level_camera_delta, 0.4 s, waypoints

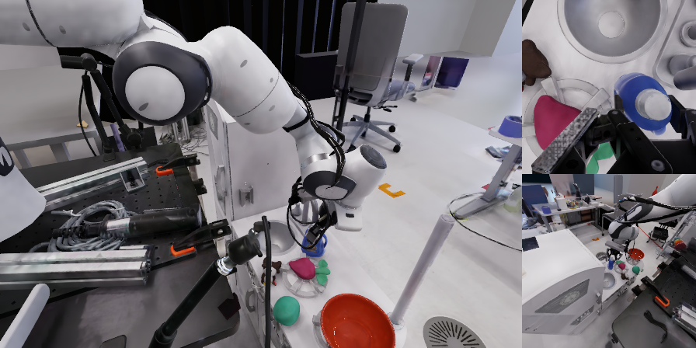R 164 620 600, -23 94 24, 67 -3 74, 47. Camera 701, 0 55 83, 100 0 0

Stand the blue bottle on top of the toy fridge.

R508448482498495500460
